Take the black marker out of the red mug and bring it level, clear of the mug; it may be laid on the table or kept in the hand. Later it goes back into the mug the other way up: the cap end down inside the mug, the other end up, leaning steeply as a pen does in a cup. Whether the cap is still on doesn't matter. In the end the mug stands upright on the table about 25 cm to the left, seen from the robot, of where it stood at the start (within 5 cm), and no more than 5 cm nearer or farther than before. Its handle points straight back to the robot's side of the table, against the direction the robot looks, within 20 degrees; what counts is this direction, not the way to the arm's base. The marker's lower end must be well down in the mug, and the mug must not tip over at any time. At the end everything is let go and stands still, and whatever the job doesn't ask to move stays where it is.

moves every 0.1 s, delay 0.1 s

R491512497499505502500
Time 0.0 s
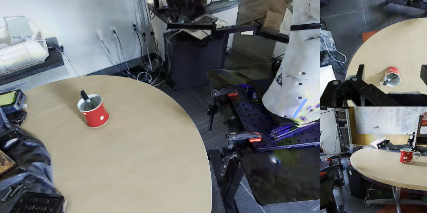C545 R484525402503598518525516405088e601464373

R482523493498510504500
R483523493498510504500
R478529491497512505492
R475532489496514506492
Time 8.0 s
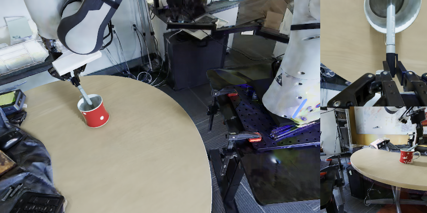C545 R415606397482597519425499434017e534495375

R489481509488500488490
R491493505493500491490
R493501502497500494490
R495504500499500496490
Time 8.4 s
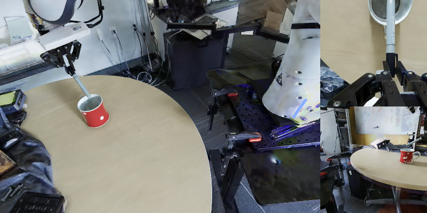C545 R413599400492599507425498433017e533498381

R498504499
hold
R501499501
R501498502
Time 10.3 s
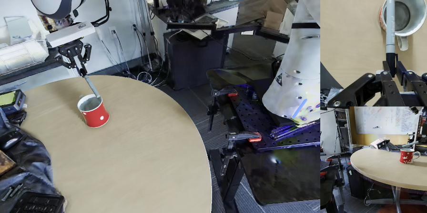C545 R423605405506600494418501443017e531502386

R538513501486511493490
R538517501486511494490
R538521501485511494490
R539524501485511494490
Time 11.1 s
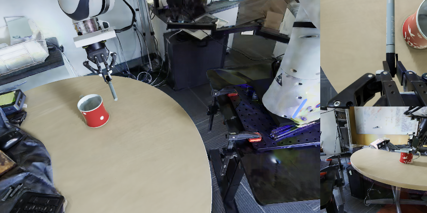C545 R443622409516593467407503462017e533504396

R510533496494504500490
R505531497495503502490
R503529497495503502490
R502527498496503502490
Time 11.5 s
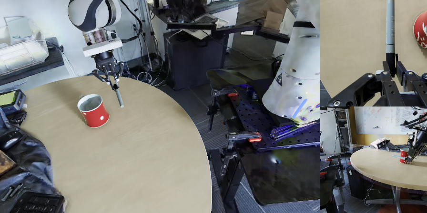C545 R446631409517591463407504465017e532508399

R501523499496502503490
R499515500497502503490
R497512500498501503490
R496510500498501503490
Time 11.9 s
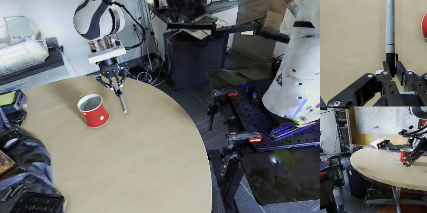C545 R447638409518590461406504466017e530512400

R495509499498501503490
R495510499498501503490
R495510500498501504490
R494509500498501504490
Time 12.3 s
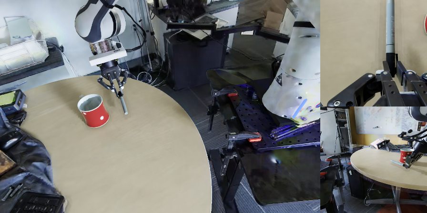C545 R448640409518590460406504466017e530513400

R494508500498501504490
R495506500498501503490
R495504500498501503490
R495503500498501503490
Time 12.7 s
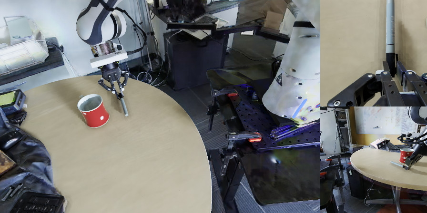C545 R448642409518590460406503466017e529514400

R495502500498501503490
R495501500498501503490
R496501501499501503490
R497501501499501502519
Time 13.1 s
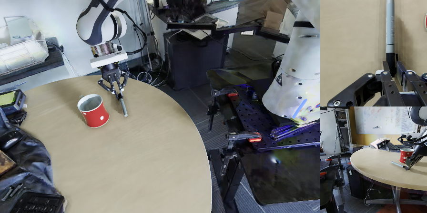C545 R447643409516590459406502466017e529515401

R499501500500501501519
R500501499500500500519
R501501498500500500510
hold
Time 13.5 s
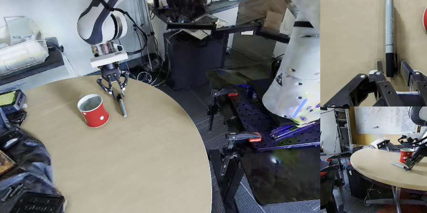C545 R446643409514590459406500467035e530515402

hold
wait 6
R501486500502496500500
R501473500503492500500
R501463498505484500500
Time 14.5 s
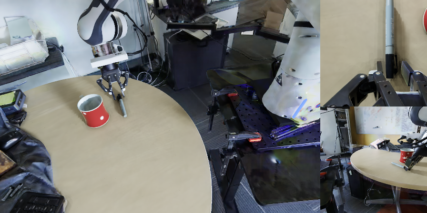C545 R446643408514590459406499466035e530515401

R502457496507478500500
R504456495509475499500
R505459495509474499500
R506462497510473499500
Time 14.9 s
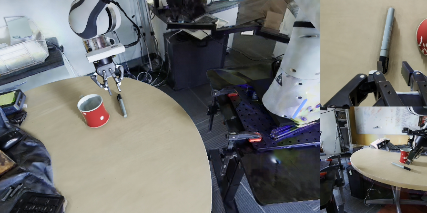C545 R444633406518592466414498449035e530510398

R507464499510473500500
R507467499510473500500
R507468497509473501500
R508470494509473501500
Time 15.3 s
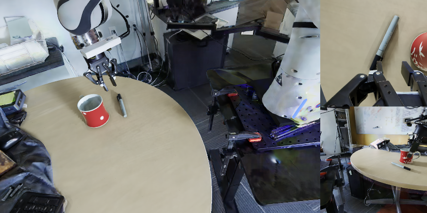C545 R442624404522595478430500429035e531505393

R507471492509473501500
R506474489509473502500
R504476486509473503500
R501480483508473504500
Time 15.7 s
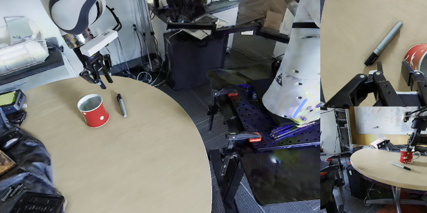C545 R442618400523597490451503413035e533500388

R500482481508473505500
R498485479507473506500
R497487478507473506500
R496489476507474507500
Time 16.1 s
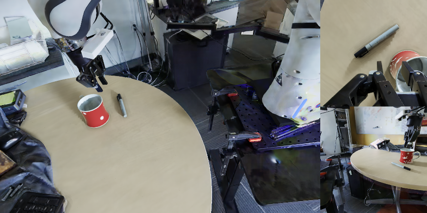C545 R439615391518598502478506403035e535496382

R495491474507474507500
R495492472506473507500
R495492473505474507500
R497491482505481505500
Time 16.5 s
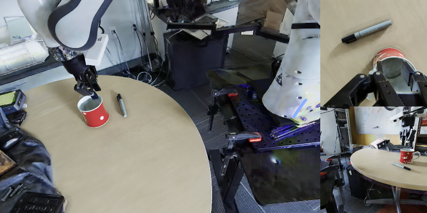C545 R436614382510599508499508400035e536494379

R498491486504483505500
R498491489504484505500
R497492490504485505500
R498492491504487504500
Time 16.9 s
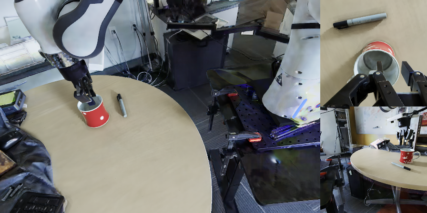C545 R434614375504599510516509402035e537492377

R499492492504489503500
R499492494503490503500
R499491495503491503500
R498491496503491503500
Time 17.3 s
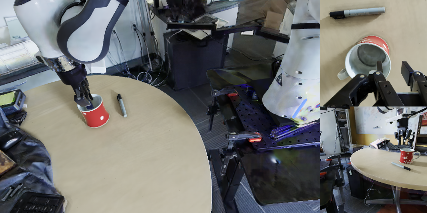C545 R433614371500599511525510404035e537491376

R499491496503492503500
R499492497503493503500
R500492500503495502500
R501492502504496501500
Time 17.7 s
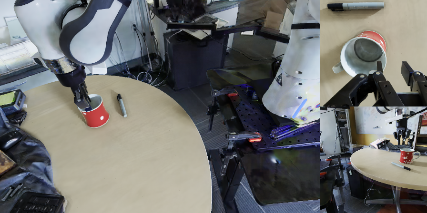C545 R432614369497599510531511405035e538491375

R501492504504497501500
R501492504503498501500
R501492504503498501500
R501492504503498501500
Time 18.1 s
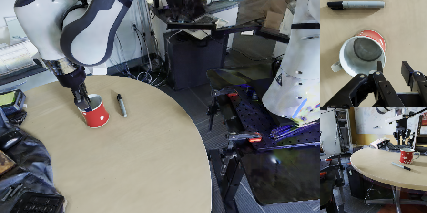C545 R432614368497599511532511406035e538491375

R501492504503499501500
R502494503
R502497502
hold
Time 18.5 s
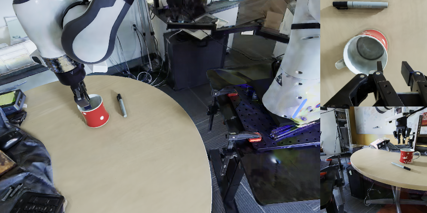C545 R432612369496599513534514407035e539490375

hold
hold
hold
hold
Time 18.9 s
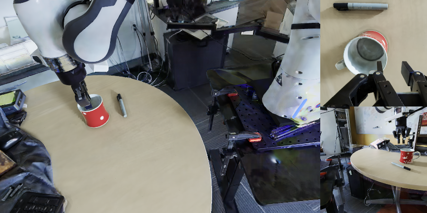C545 R433612369496599513534514407035e539489375

hold
hold
hold
hold
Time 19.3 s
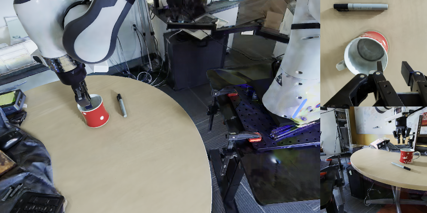C545 R433612370496599514533514407035e539490375

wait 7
R497511501
R495522503
R493533504500500500494
R492539505499500500495
R492531503
R492525502
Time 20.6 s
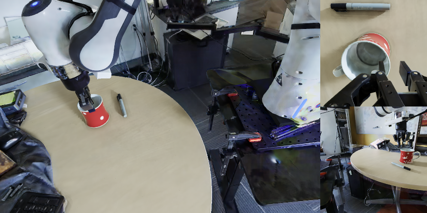C545 R433621371496599513533514407030e536493375

R491519501
R492513501
R493510501
R494508500
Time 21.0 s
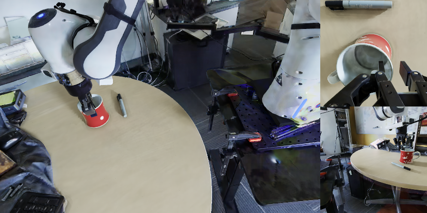C545 R432625372496599513533514407030e534496376

R494506500
R494505499
R495504500
R495504500
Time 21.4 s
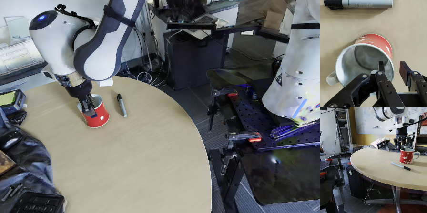C545 R432626372496599513533514407030e533497376

R495503500
R495503500
R496503499
R497503499500500500469
R498502500500500500469
R499501500500500500473
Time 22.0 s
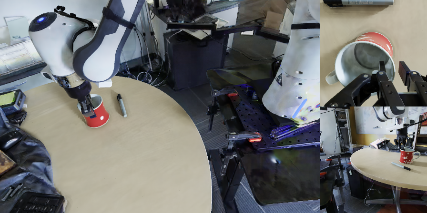C545 R431627372496599513533514407022e533497376

R500499500500500500483
R501499500500500500492
R501499500500500500495
R501492500500500500495
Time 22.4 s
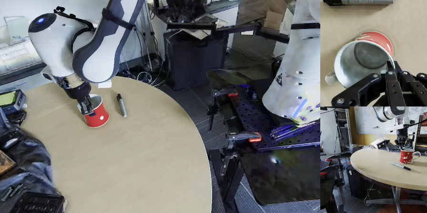C545 R431627372496599513533514407005e532498376

R501485500500500500495
R501479500
R501472500
R503474500
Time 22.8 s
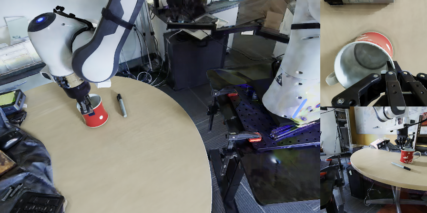C545 R430626372495599513533514407005e532498376

R505477500
R507482499
R508485499
R509487498
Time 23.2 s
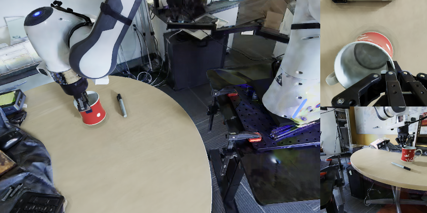C545 R429623372494599514533515407005e533496375

R508488498
R507491497
R506495498
R505499499
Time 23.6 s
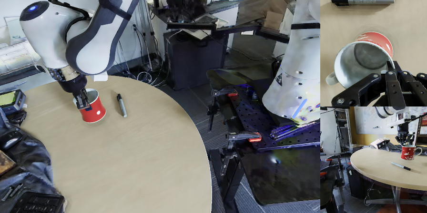C545 R430620372495599514532515407005e534495375

R503502500
R501502501
R500502501
R498501501
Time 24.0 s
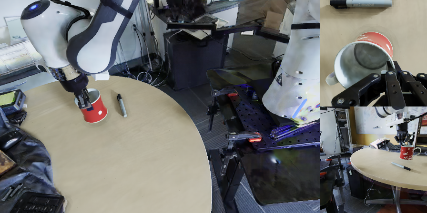C545 R431620371496599513533514407005e535494375

R498500501
R497500500
R497500499
R497500499
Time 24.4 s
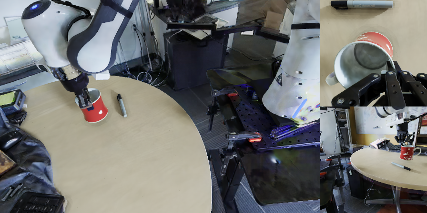C545 R431620372496599513533514407005e535494375

R497500499
R497500500
R498500500
R498501500
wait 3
R499501495500508500495
R498501489500515500495
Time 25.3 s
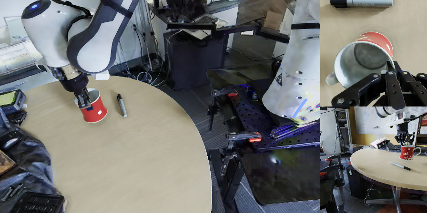C545 R431620372496599513533513406005e535494375

R497501483501523500495
R496501479502526499495
R496501479502529499495
R494502480502530498495
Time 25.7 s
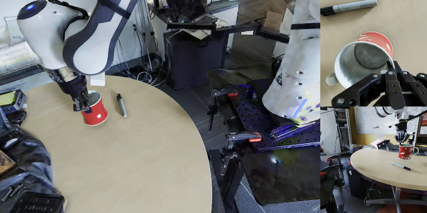C545 R431619367497599512514512402005e535494373

R494503482503530498495
R494504484503530498495
R493505483503530498495
R494505483503530498495
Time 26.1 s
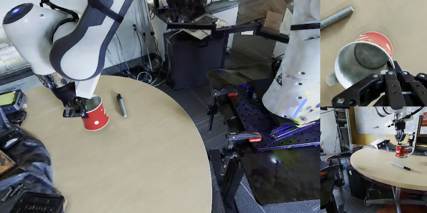C545 R430619360501599511487511402005e534496369

R494505483503530498495
R494505483503531498495
R494505482503531498495
R494505482503530497495
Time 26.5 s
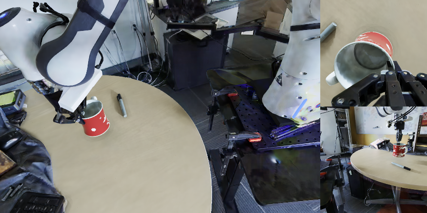C545 R429619354505599509456510411005e532499365

R494504482503530497495
R495504482503530497495
R495505482504530498495
R495505482504530497495
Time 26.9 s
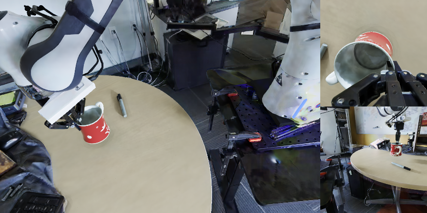C545 R428619348508599507436510424005e530501362

R496505482504530497495
R496505481503531497495
R495505482503531497495
R496505482503530497495
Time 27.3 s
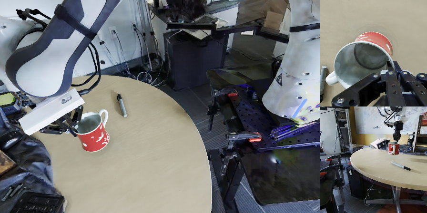C545 R427619342510599504415511449005e529504359

R496505481503530497495
R497505481504530497495
R497505480504530497495
R497505480504530497495
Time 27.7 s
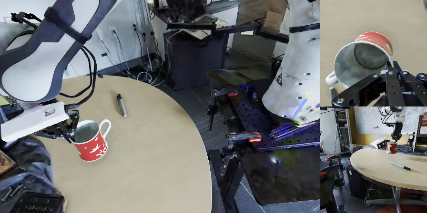C545 R426619337512599501405511471005e528506356

R497505480503530497495
R497505480503530497495
R498505481503530497495
R498506481503530497495
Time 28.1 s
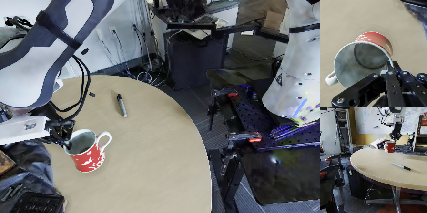C545 R425619331512599497401512499005e527509354

R499510481503529497495
R499513483503527497495
R499514487503521497495
R499515492503514497495
